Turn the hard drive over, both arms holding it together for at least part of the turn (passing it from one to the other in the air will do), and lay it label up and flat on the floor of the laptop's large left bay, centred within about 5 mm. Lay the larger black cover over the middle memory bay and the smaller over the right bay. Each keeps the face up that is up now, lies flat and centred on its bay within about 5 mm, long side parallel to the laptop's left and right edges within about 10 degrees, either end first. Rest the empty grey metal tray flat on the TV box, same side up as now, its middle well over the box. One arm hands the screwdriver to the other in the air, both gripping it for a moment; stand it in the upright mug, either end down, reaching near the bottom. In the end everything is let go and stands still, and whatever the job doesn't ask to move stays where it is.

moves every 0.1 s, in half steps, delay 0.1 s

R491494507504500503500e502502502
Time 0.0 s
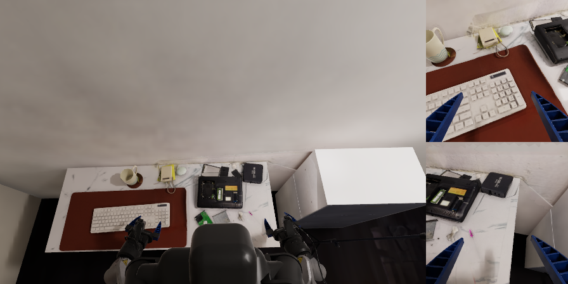C563 R575806300476560576596503528102e582735186 L417806295520560578597502474102e432749183

R467478527510498510500e509506510
R434458552519496519500e517514519
R409436570528494527500e524520528
R394422573531496534500e529522535
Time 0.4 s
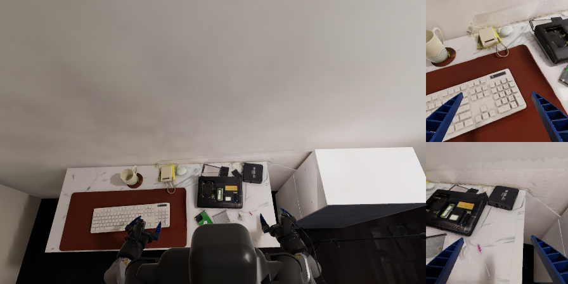C563 R564798309468546583595511531102e585737189 L417806295520560578597502474102e432749183

R393418569528500539500e533524542
R397424560522502540500e536524549
R407440547512504538500e538524553
R417462533502506537500e535520555
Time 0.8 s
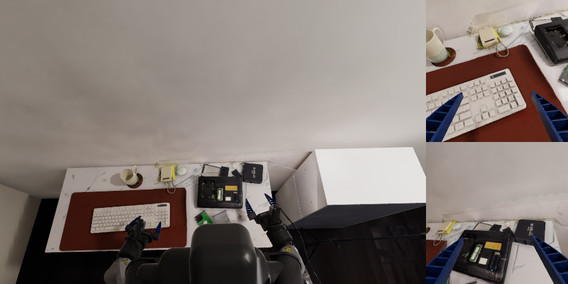C563 R545783322462523590590532530102e591741198 L417806295520560578597502474102e432749183

R428486518495506532500e531518554
R439516504482506525500e524516549
R445536491474506520500e522512548
R451546480474502512500e523508544
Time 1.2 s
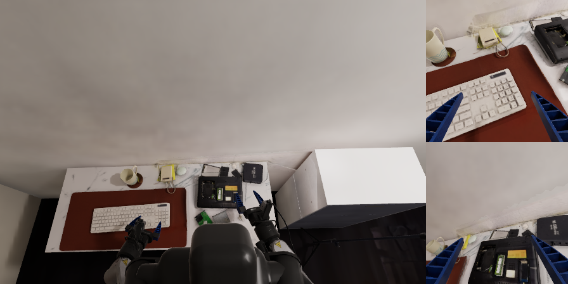C563 R533785323463525590583551520102e598744208 L417806295520560578597502474102e432749183

R464548474475500504500e520504538
R476540476480500501500e515502529
R485524483488500500500e509502518
R491510494e503500509
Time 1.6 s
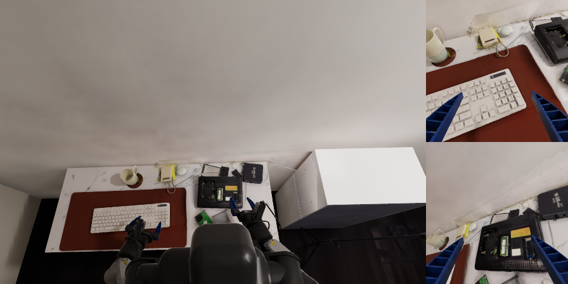C563 R528793319464537585583555511102e601745214 L417806295520560578597502474102e432749183

R496502499
hold
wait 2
R498504502e498502502
R493510507498500502500e496508510
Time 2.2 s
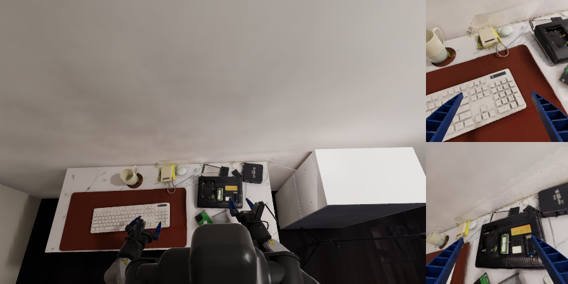C563 R528794319464537585583555511102e600746215 L417806295520560578597502474102e432749183

R486518514495502503500e492518521
R476526520491502505500e488528534
R462536522487500504500e482534546
R449540526485498504500e478540559
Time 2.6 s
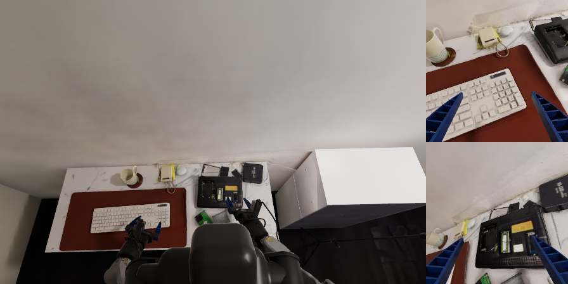C563 R524800322464542583581558506102e598750222 L417806295520560578597502474102e432749183

R435546524481496503500e472542572
R421550521480492501500e468540584
R407552513478486498500e460536593
R396550503477480494500e454530602
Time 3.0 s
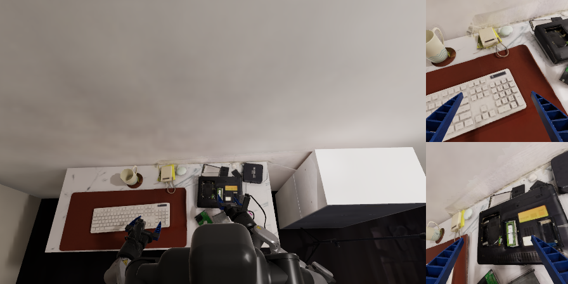C563 R509811325459555573581559501102e592757237 L417806295520560578597502474102e432749183

R390548490475474490500e449522607
R390544477474468484500e443512612
R396540466475464478500e437502611
R407534460480460476500e433492610
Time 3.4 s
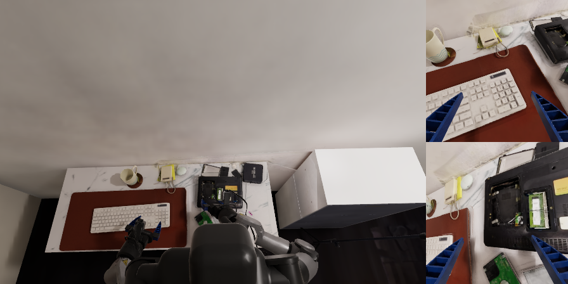C563 R488822319454573550587549507102e581760258 L417806295520560578597502474102e432749183

R425530453480458472500e434480604
R448526451483458467500e430470600
R465516456488456463500e430464592
R487512459490458462500e432458580
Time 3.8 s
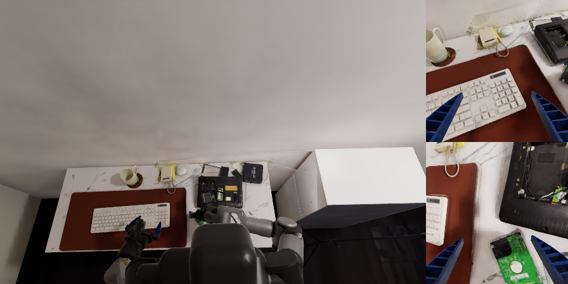C563 R477829307461589524591531529102e568755277 L417806295520560578597502474102e432749183

R501506468492462464500e435454570
R514502476494464464500e441454559
R522496488495468467500e445456548
R524492492497474471500e453460539
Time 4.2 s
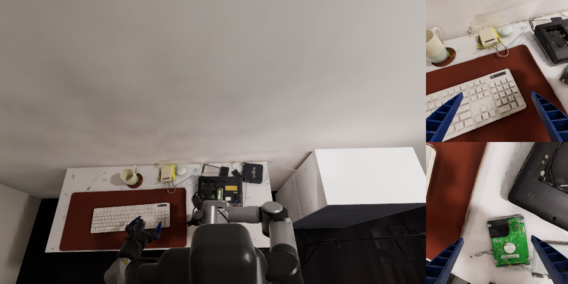C563 R479830300481598510586511550102e556747289 L417806295520560578597502474102e432749183

R523490498498482475500e461466528
R516492501499486482500e470474519
R510494504502492490500e482484511
R504498503e493494505
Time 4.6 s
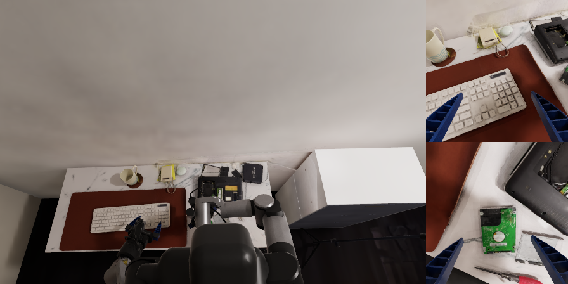C563 R483828300493599508581501559102e550742294 L417806295520560578597502474102e432749183

hold
hold
hold
hold
R500512498500500500482
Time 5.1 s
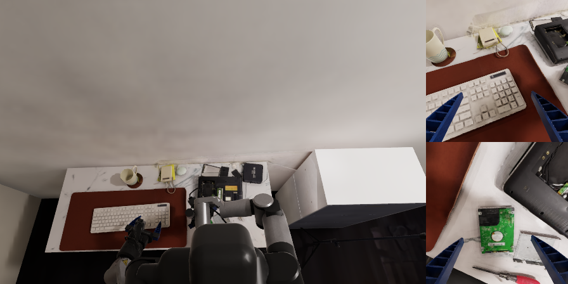C563 R483828300494599508581500559102e550742294 L417806295520560578597502474102e432749183

R502524498500500500482
R503530494498500500490
R503532492
R503532494
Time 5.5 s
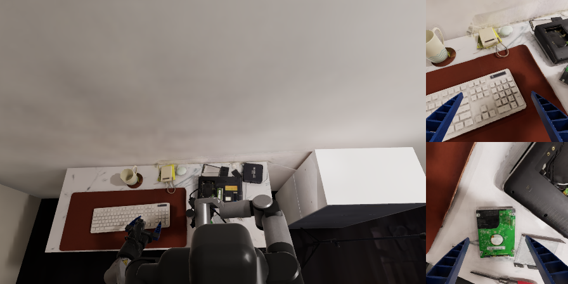C563 R483833300494599508581500559085e549743293 L417806295520560578597502474102e432749183

R503524494
R501522496
R499524496
R501526496
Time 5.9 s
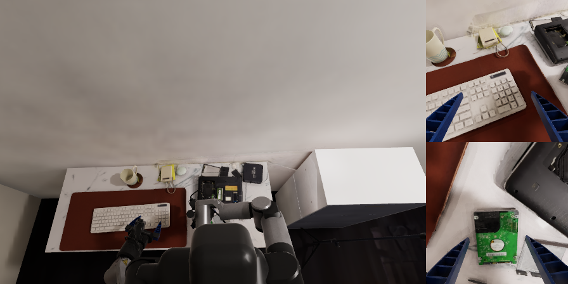C563 R484838299494599508581500559085e548745292 L417806295520560578597502474102e432749183

R501522496
R500518498
R500512498
R500508498
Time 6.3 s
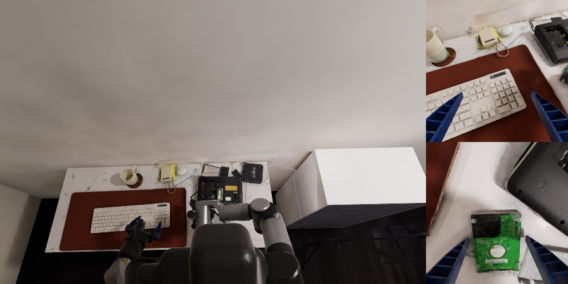C563 R484841299494599508581500559085e548746291 L417806295520560578597502474102e432749183

R501506496500500500468e497494506
R501504496500500500468e497494506
R500500502500500500481
R498500502500500500484
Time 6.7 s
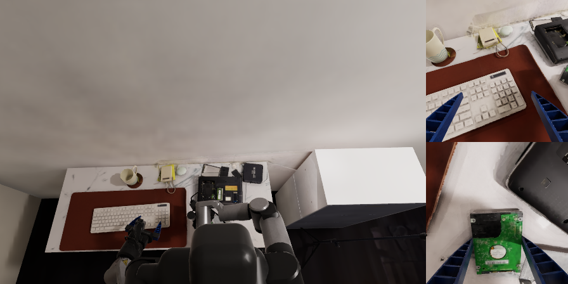C563 R484842299494600508581500559070e547745291 L417806295520560578597502474102e432749183

R498500502500500500484
R500500500500500500484
R500470500
R500440500
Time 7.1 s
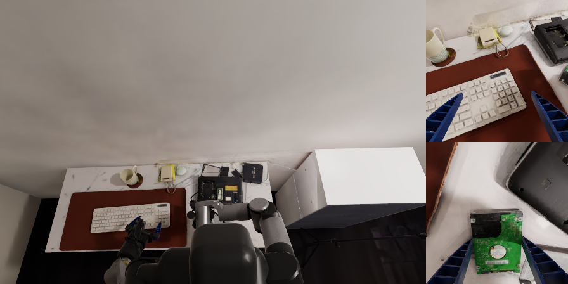C563 R485840298495600508581500559070e547744292 L417806295520560578597502474102e432749183

R495454503
R495484503
hold
hold
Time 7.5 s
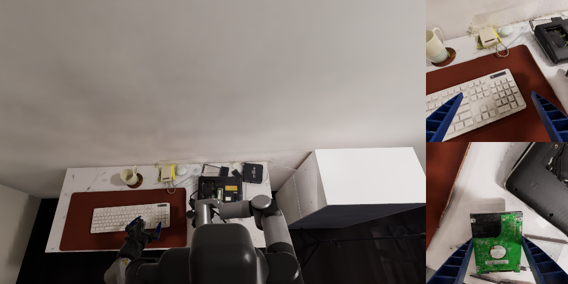C563 R484834299494600508581500559070e552742294 L417806295520560578597502474102e432749183

R507484505495506515490
R514468511491510529490
R524464514488512533490
R520462512486510534490
R520462512488512534490
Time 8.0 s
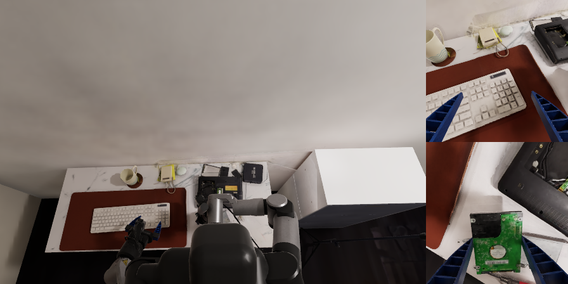C563 R486827301472596501582523553070e567740293 L417806295520560578597502474102e432749183

R522462516488514534490
R520464512488512534490
R524464516488512534490
R524464512488512534490
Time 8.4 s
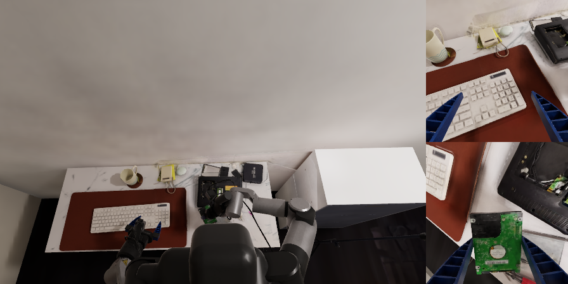C563 R490819303448586496576548544070e585738287 L417806295520560578597502474102e432749183

R523464518488514533490
R522464516488514533490
R523466518488514533490
R526468516486514532490
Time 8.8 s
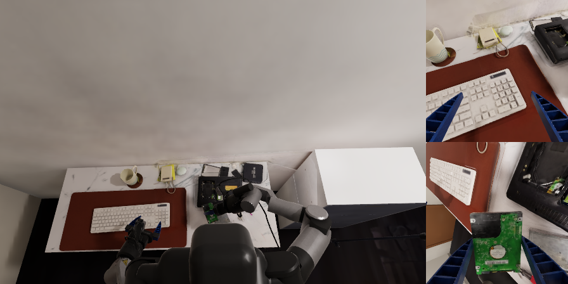C563 R493811306429570494564569534070e596737279 L417806295520560578597502474102e432749183

R525468518486514532490
R525468518486514532490
R526468516486514532490
R524466516486514534490
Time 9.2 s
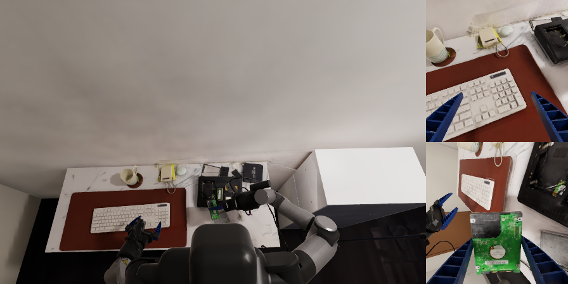C563 R498803309413550495548585522070e600740270 L417806295520560578597502474102e432749183

R524466516486514534490
R523466518486514534490
R522466516488514534490
R522466516488514534490
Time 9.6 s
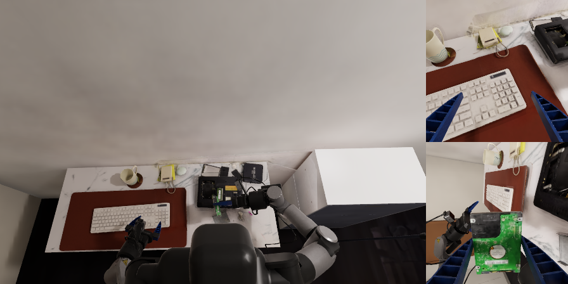C563 R502795312403526499526596511070e599746263 L417806295520560578597502474102e432749183

R522466516486512534490
R522464516486512534490
R522464516486512532490
R512482510493508519490
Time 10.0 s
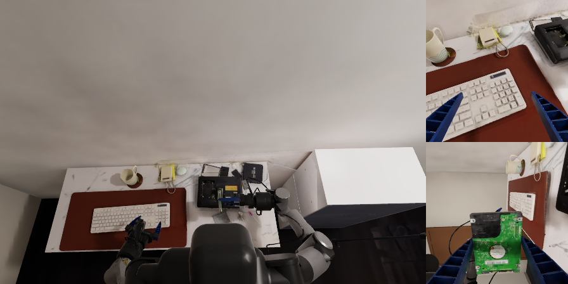C563 R506787315400502505502600501070e595751260 L417806295520560578597502474102e432749183

R505498505497504506490
hold
hold
hold
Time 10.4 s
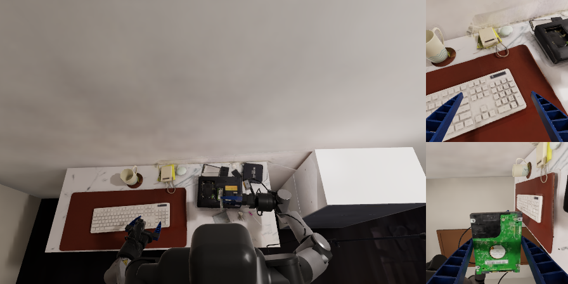C563 R506786315400500507500600500070e594753259 L417806295520560578597502474102e432749184

L515500507501500492500e497504504
L558500526501500470500e493516515
L613496550502502441500e484530534
L662486564500506417500e478540549
L693472561490510401500e475546563
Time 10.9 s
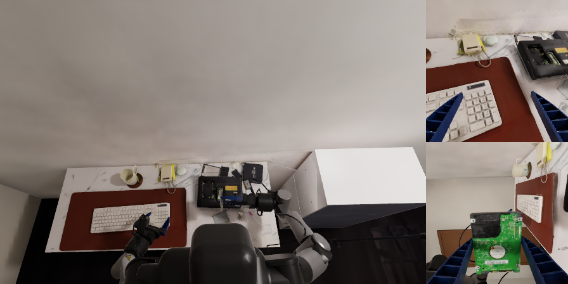C563 R507786315400500507500600499070e594753259 L438805304541547578590465474102e429754190

L709456549481516395500e476548571
L707442533473524398500e477544577
L691438512465530407500e476540579
L663440495461532418500e479532576
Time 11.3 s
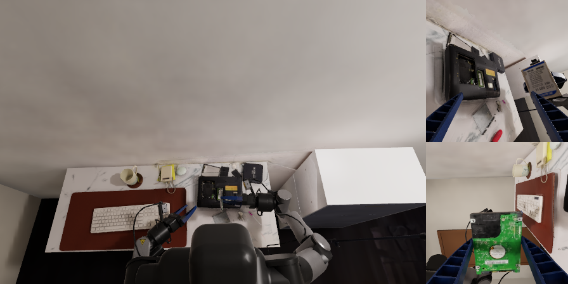C563 R507786315400500507500600499070e594753259 L479794311576516563537409479102e425762203

L629452483462530435500e485522564
L592464481469524454500e489516551
L555480487480516474500e493508531
L521494493493508491500e496504513
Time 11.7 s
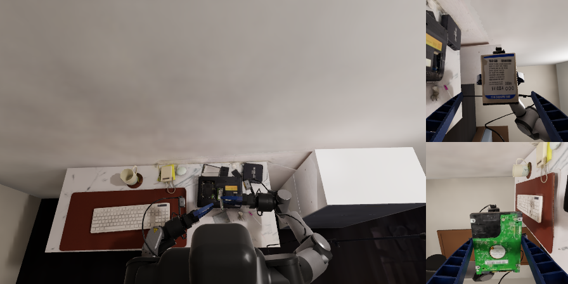C563 R507786315400500507500600499070e594753259 L499787308588499548500400498102e423766213

L504500499
hold
hold
hold
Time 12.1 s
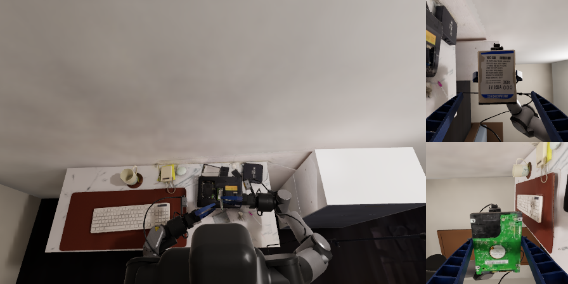C563 R507786315400500507500600499070e594753259 L499787308588498547499400498102e422766215

hold
L506500499500500502484
L512500500500500502484
L516498503500500500490
L514498502
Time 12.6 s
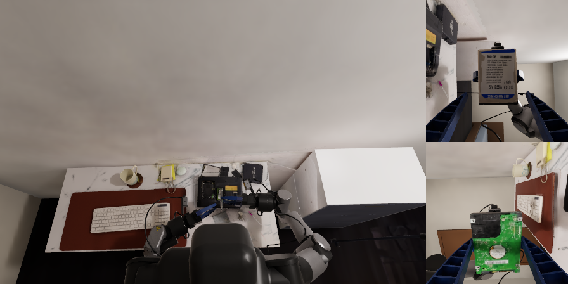C563 R507786315400500507500600499070e594753259 L501787308588499547500400498087e423767215

L514498502
L512500502
L511498504e492500509
L508500503e490500509
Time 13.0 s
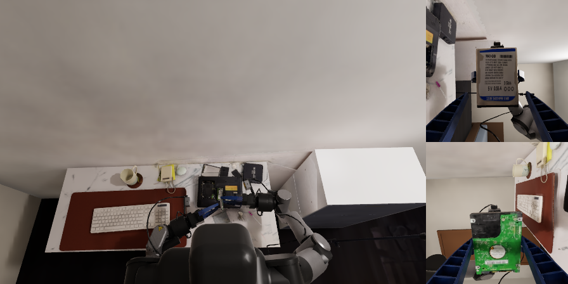C563 R507786315400500507500600499070e594753259 L504787308588499547500400498086e423767216

L506500499
L506500499
L508500501
L508500501
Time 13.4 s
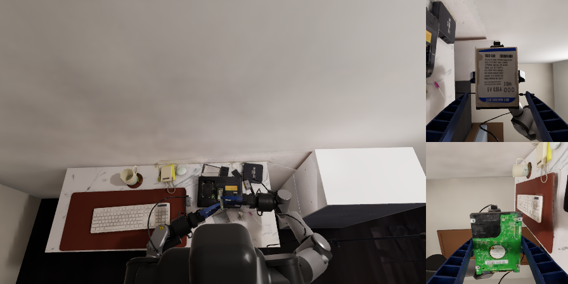C563 R507786315400500507500600499070e594753259 L505787308588499547500400498086e422767216

L510500502
L510500502
L506498501
L506498501
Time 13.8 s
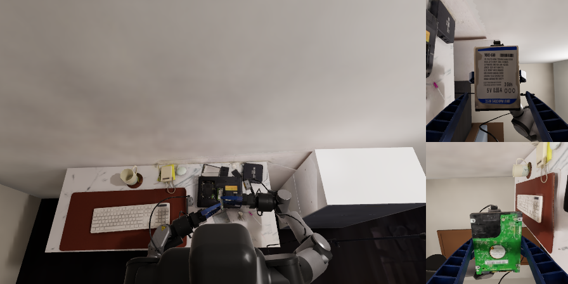C563 R507786315400500507500600499070e594753259 L506787308588499547500400498086e423767217

L508500501
L510500502e493500507
L508500501e490500509
L504500499500502500466
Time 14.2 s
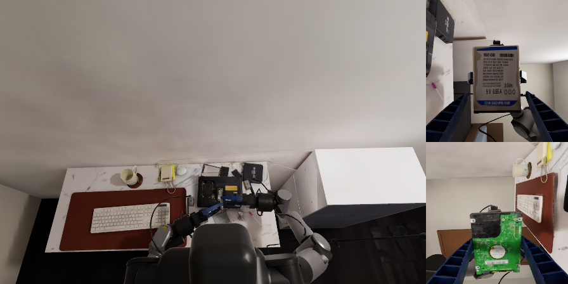C563 R507786315400500507500600499070e594753259 L508787308588499547500400498086e423767217

L502500500500500500466
L500500500500500500479
L500500500500500500483
L500500500500500500483
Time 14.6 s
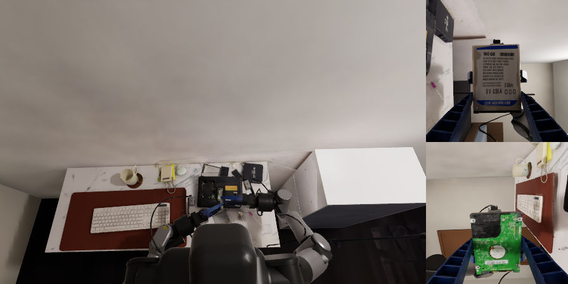C563 R507786315400500507500600499070e594753259 L508787308589499546500400498070e422767218

L500500500500500500483
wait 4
R500500500500500500520
R500500500500500500520
R500500500500500500515
hold
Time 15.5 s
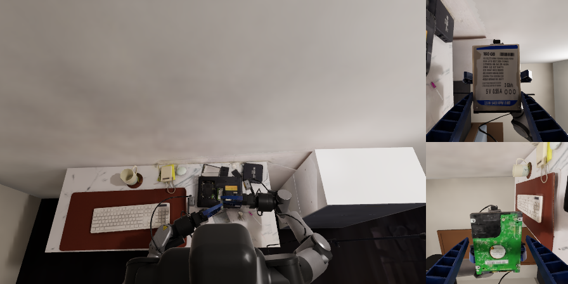C563 R507786315400500507500600499088e594753259 L508787308589499546500400498070e422767218

hold
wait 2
R508500499 L487502504499500504490
R514500498 L477506506499500506490
R520502499 L470504509501500508490
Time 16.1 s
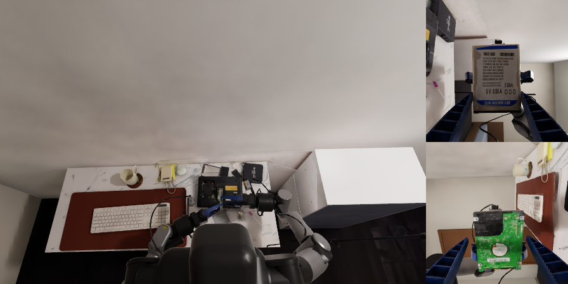C563 R508786315400499507499600499088e595752259 L506788309589501546502400499070e419766219

R519506505504502490500 L480510513499502516490
R519508509507504483500 L489518516498504524490
R513504508507502485500 L496514513499504520490
R511508508507504481500 L496514513499504520490
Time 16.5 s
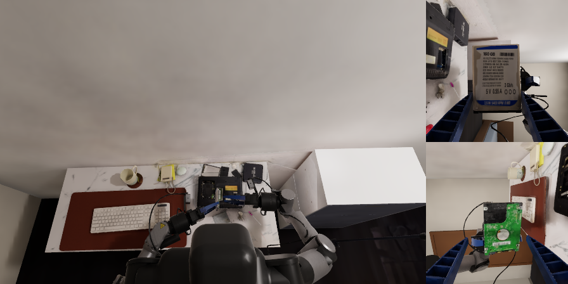C563 R511787316401507508507600503088e599749258 L502791312588514545515401501070e412764223

R510512514508506475500 L495518515498504524490
R509506510508504479500 L496512513501504520490
R509506510508504477500 L496512513501504520490
R510512510509506473500 L493518515498504524490
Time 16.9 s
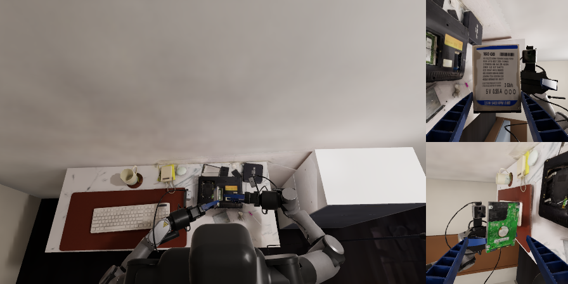C563 R513789319404523513524597507088e604744256 L501795314586529543530405503070e406761231

R509508508508504479500 L495512515501504520490
R507510507508504479476 L498514514501504520490
R508512512509504473476 L495518515498504524490
R507506509508502477487 L495512515501504520490
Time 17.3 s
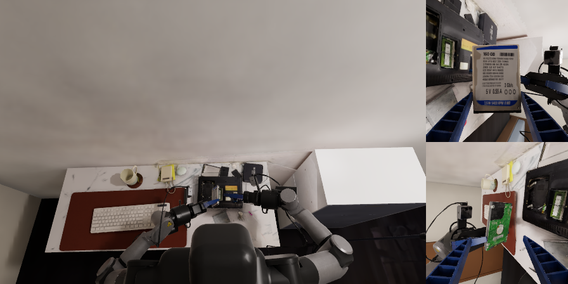C563 R515792322410539519541590511066e609737257 L499800317580544540546412504070e404760237

R506504511510502477500 L495512517501504518490
R508510512511504473500 L495516517498504522490
R504504511510504479500 L497512518499502520490
R505504509510502479500 L499510516499502520490
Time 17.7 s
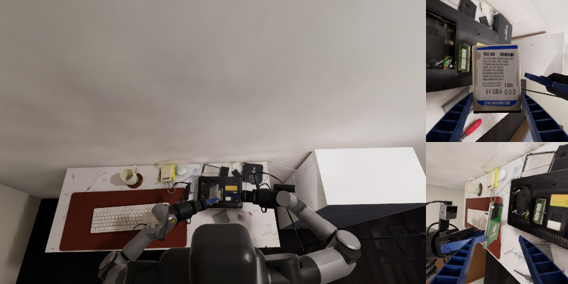C563 R517793324418552525556582515065e613729260 L498804320574556538559420504070e405760243

R508508512509504473500 L497516516498504522490
R506504511508502477500 L499510516499504518490
R504502511510502479500 L497514518499504520490e533514522
R508508513510504475500 L495518517498504524490e541518523
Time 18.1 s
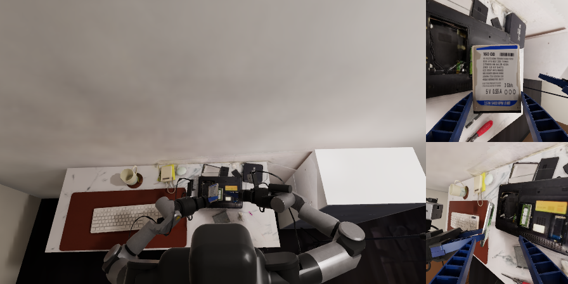C563 R519795327429564531570570515065e614721266 L496808322564568534572431503070e409761249

R505502509510500479500 L497510518499502518490
R505504509510502477500 L497510518499502518490
R508508513511504473500 L495518517498502522490
R498500510509502481500 L499514516499502518490e539510523
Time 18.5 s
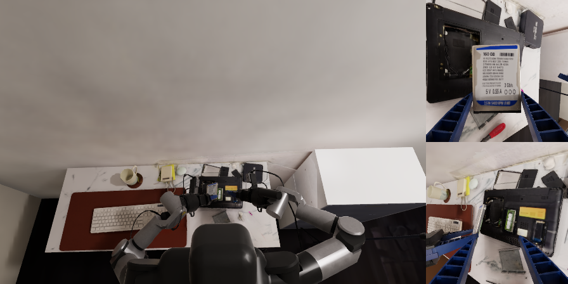C563 R522797330443573537582554518065e613719269 L494811326553578532582443504070e415763255

R502502511507504481500 L499514516499504520490e541510523
R506508511508506477500 L497516518496502522490
R500504510508504479500 L497512518499502520490
R498502510507502483500 L498512514499504518490
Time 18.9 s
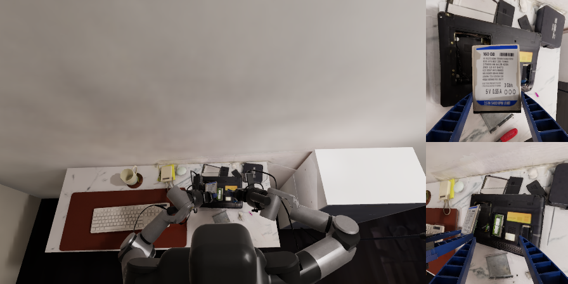C563 R523799332457579543590540517065e610723271 L493815329541586530590456503070e421763261

R502500512507502483500 L498512514499504518490
R502504511507502483500 L498510514499502516490
R501502508507502485500 L500508512500502512490
R499504506504502487500 L498510510498502512490
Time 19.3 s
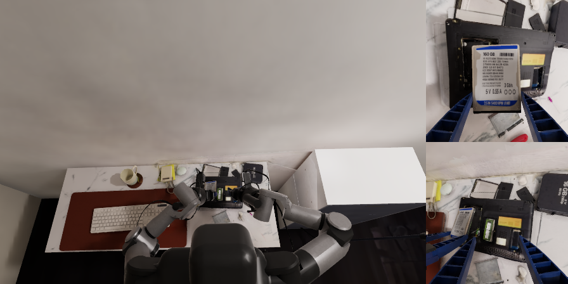C563 R525800334468582548595527516065e606727275 L492818331532591528594467502070e425762267

R499502506504502487500 L498510510498502512490
R499502506504502489500 L500506510500502512490
R499502506504500490500 L501506508500502510490
R501504506504500490500 L501506506499502508490
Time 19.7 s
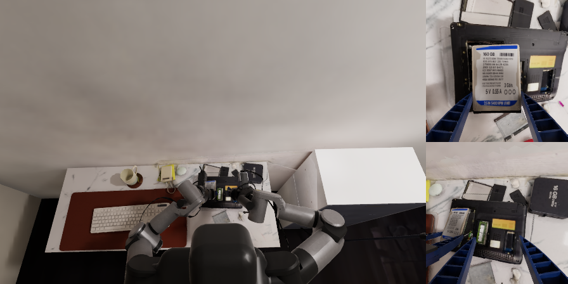C563 R526800335476583551597519515065e603729277 L491820332524593527597475501070e428761270

R503504507504502490500 L499506506499500508490
R499502504503502494500 L501502506501500506490
R499500504503500494500 L501502506501502506490
R501502504503500492500 L499504506499502506490
